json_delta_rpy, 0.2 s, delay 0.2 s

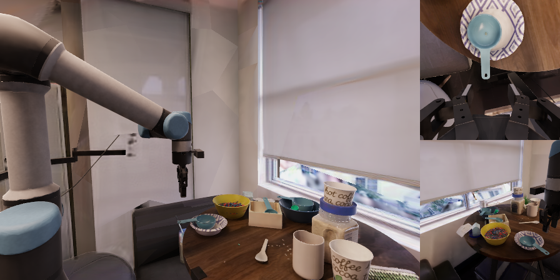R 412 197 169, 0 0 -100, -22 -98 0, 50. Camera 163 -551 414, 44 89 -6, 90 -44 -1

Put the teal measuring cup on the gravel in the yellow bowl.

{}
